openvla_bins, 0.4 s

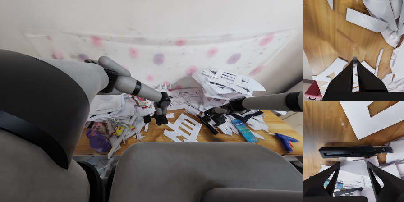R 441 148 629, 11 67 73, -39 -65 65, 73. L 59 163 602, 0 70 71, -20 -70 69, 8. Base. Camera 588, 1 -70 -71

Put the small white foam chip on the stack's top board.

131 122 119 129 130 128 175 128 128 127 127 127 128 3 128 128 128
